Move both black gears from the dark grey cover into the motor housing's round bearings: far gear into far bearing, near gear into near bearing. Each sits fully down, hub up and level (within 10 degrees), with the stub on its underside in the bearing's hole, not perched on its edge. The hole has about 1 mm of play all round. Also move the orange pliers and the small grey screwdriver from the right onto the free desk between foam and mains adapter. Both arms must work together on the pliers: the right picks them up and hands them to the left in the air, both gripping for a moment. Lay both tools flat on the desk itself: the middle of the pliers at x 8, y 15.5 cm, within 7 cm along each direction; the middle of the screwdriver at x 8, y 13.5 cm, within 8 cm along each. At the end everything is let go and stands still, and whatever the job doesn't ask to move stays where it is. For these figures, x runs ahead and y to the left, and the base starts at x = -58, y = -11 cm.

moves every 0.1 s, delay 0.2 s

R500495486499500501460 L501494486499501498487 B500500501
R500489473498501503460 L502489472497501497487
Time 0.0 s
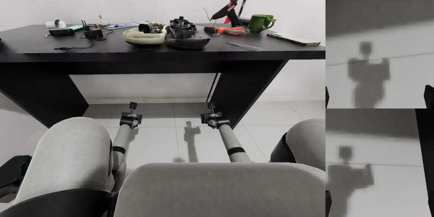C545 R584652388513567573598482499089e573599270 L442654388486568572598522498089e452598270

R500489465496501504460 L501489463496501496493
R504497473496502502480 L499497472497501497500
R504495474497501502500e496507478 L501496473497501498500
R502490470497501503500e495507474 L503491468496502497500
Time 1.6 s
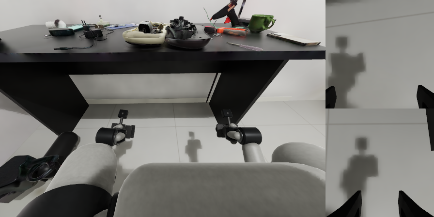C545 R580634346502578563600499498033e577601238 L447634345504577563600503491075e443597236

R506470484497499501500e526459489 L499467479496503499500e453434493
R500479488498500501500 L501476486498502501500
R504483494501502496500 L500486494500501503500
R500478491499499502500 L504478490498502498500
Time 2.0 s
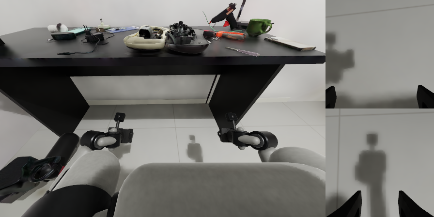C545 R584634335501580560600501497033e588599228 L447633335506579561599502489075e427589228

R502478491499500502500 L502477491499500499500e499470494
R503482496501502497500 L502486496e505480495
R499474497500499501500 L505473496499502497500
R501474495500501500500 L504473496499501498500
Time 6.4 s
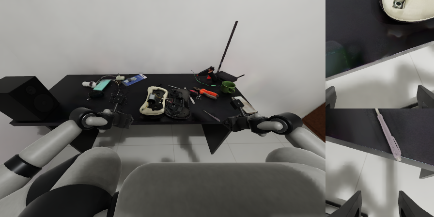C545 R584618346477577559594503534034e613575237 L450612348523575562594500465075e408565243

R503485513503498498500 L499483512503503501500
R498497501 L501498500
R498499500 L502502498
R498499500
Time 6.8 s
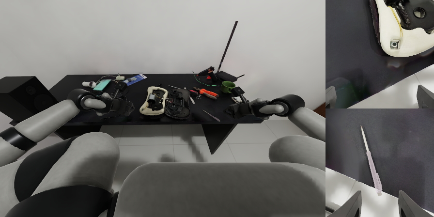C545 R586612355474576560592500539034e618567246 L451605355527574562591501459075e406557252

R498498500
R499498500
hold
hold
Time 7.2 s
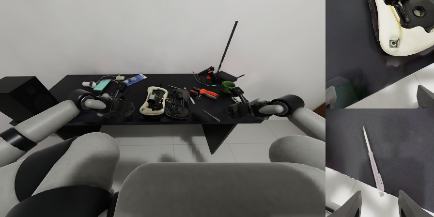C545 R585612355474575560592500540034e618566248 L451605355528574562591501458075e406557252

hold
R495511507494499498500
R489524515489499495500
R493517521491499493500
R496503530494499493500
R492507527493499494500
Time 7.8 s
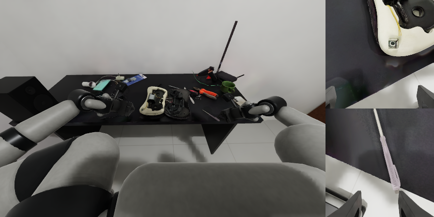C545 R581624355476585547591503541034e616564257 L451605355528574562591501458075e405556252

R486512518492499497500
R487509514494499499500
R494507511497499499500
R497507506
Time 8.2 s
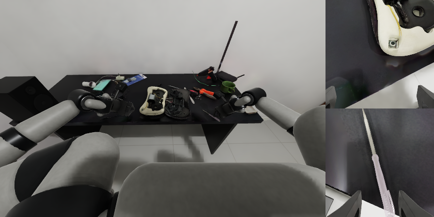C545 R579629363482591538591500542034e610567269 L451605355528574562591501458075e405556252

R498509502498500500500
R498508502
R497505503
R498505502499500500500
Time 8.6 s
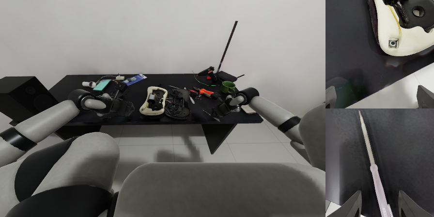C545 R578633365483592536591500542034e608568273 L451605355528574562591501458075e405556252

R498504502
R498503502
R499503501
R499502501500499500494
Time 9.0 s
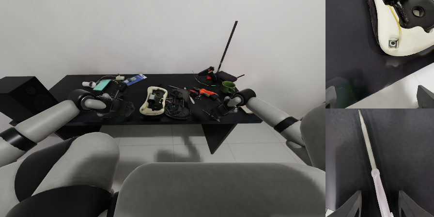C545 R578635365484592535591500542034e607569274 L451605355528574562591501458075e405556252

R498501501500499501494
R499500501500500501488
R501500501500500500488
R501499501500500500488
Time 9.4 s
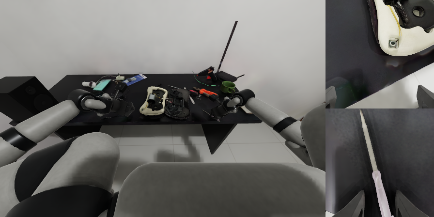C545 R577636365483592535591500542024e606569274 L451605355528574562591501458075e406556252

R501500500500500500490
R501500500500500500492
R500500500500500500495
R500500500500500500495
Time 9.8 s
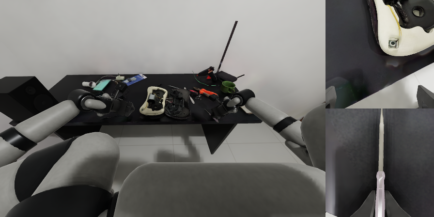C545 R577636365483592535591500542007e606569274 L451605355528574562591501458075e405556252

R500499499500500500495
R500499499500500500495
R499499500500500500504
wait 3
R496480500501501501500
R492460501503501502500
R481452505509503503500
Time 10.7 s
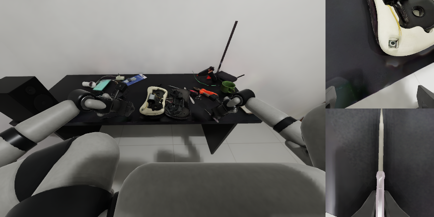C545 R576635365483592535591501542007e606570274 L451605355528574562591501458075e405556252

R474458504513505504500
R461471498511504506500
R458478496508504506500
R462480501506504504500
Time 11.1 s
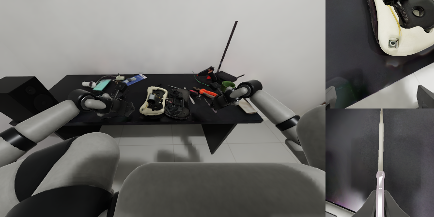C545 R566615368480584551593499538007e603576272 L451605355528574562591501458075e405556252

R465484504505504503500e440550508
R467492503503504503500
R463495501501502504500
R465496502500503500500
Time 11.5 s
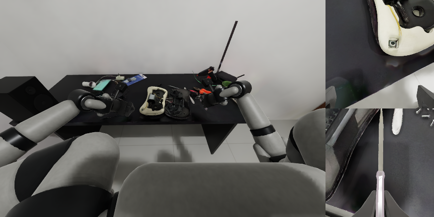C545 R551609369479579558594500533007e586591274 L451605355528574562591501458075e406556252

R464497502500503501500
R464496502500503501500e459500502 L498497500e500487501
R467497503499504500500 L498498501
R465498501498503500500
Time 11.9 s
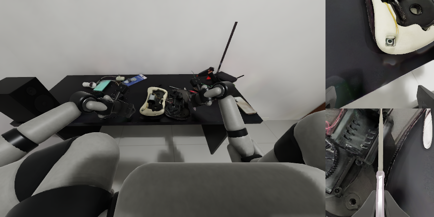C545 R537609370482578560595499530007e569597276 L452606355528574562591500458075e406556252

R467495502499503501500
R468497501499504500500
R469500500498504500500 L500502501
R480498500
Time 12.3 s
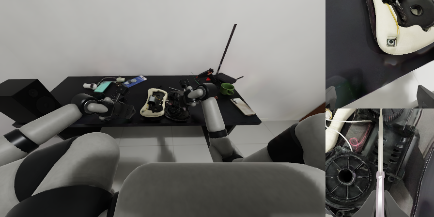C545 R523611372484578560597500526007e555599278 L453609356528574561591500458075e407555253

R486498501
R487500501500502499500
R484500500 L500502499
R488498501500502500500 L500501499
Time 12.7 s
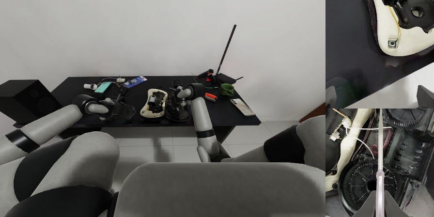C545 R516612372485579560597500524007e546599278 L453610356528574561591500458075e407556253

R492499501e482499498 L500501500
R492500500
R490501499499501501500
R492502499 L500498501
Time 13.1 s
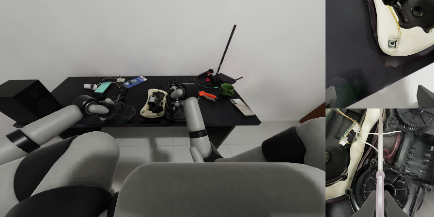C545 R512611373487578561597499522007e540598278 L453611356528574561591500458075e407556253

R493501500 L500498501
R496499501
R498499500
Re492500497
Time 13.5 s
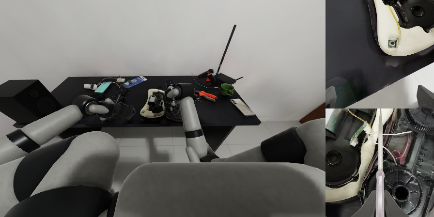C545 R508611373486579560597500522007e537598277 L453610356528574561591500458075e407556253

Re493500497
R498501499
hold
hold
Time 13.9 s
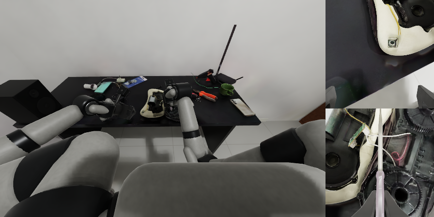C545 R509612373488579561598499521007e536598277 L453610356528574561591500458075e407556253

hold
B504502504
B509504507
B513506510
B516507511
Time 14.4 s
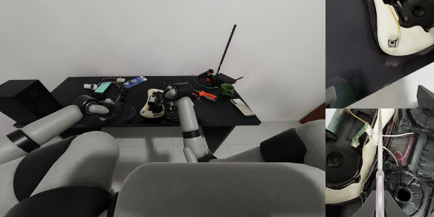C545 R508612374487579560597499522007e535598278 L452610356528574561591500458075e406556254

B517508511
B517508511
B517508511
B517508512
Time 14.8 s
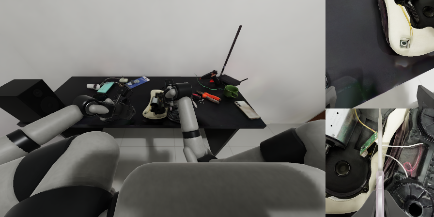C545 R505610378487579560598499521007e532596282 L449609362528574561591500458075e403554259

B517507511
B517507511
B517508511
B517508511
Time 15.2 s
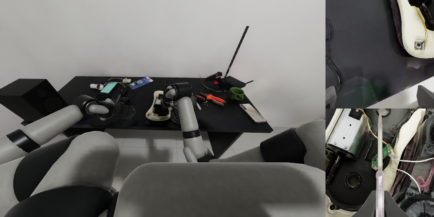C545 R507612375486579560597499523007e535598279 L452611357527574562591500459075e407556254

B517508512
B517508512
B517508511
B517508511
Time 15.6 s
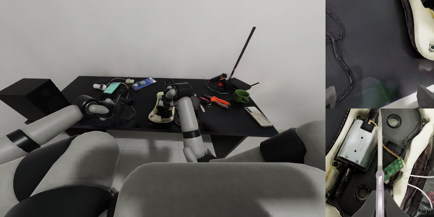C546 R508615373487579560597499522007e536600277 L453613356528574561591500458075e407558253

B517508511
B517508511
B517508511
B517507511
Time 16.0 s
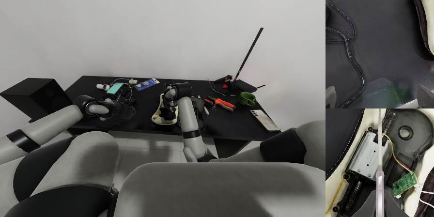C545 R507613375487579560598499522007e534599279 L451612359528574561591500458075e405557256

B517507511
B517507511
B516508511
B516508511
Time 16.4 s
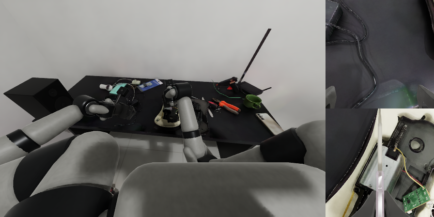C545 R503613373487579560597499522007e530599277 L447612356528574561591500459075e402557253

B517508512
B517508511
B517508511
B517508511
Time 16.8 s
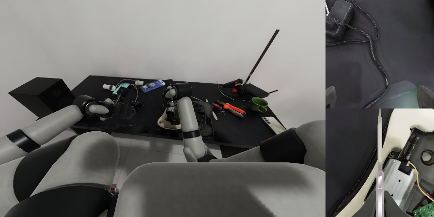C545 R508614373487579560598499522007e535600276 L452613356528574561591500458075e406558253

B512506508
B508504505
hold
hold
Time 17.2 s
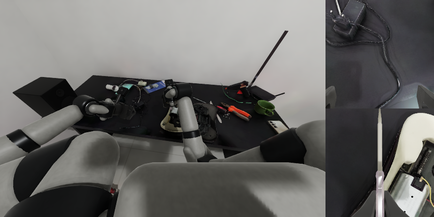C546 R508613371487579560598499522007e534599275 L452612355528574561591500458075e406557252

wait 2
R492510505496504500500
R483522511491507499500
R482522513491508499500
R485518513492508499500
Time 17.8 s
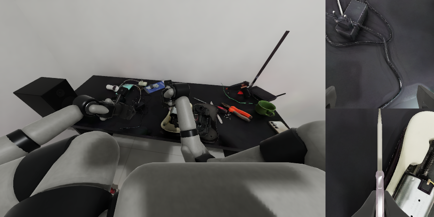C546 R505619372490583555598500517007e530596276 L453612354528574561591500458075e406557252

R486521514491508499500
R487519511492507499500e472472513
R493513508495505499500e484480510
R492509507497504502500
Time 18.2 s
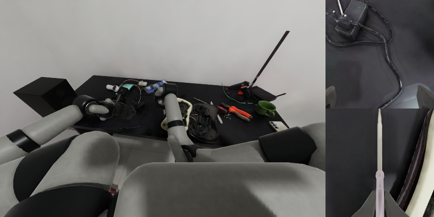C546 R501631376499591542600498507007e520588281 L453612354528574561591500458075e406557252

R499515503497504500500
R501512503498503499500
R500503504499502499500e503479506 L500496500e502489500
R500500506 L500496501
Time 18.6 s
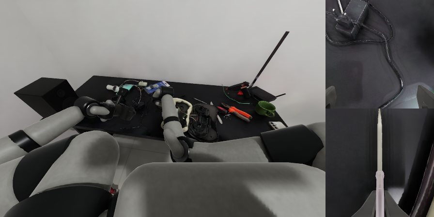C546 R498639376498593537600501503007e518583284 L452614354528575560591501458075e406556252

R501499504
R501499504 L502503499
R502503503500502499500 L502504499
R502504503 L500504499
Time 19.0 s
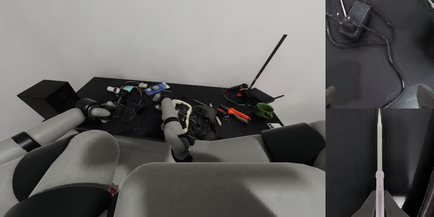C546 R495648376498593537600501502007e515587285 L449619354528574562591501458075e403562251

R502502503
R501498504
R502497504
R502496504
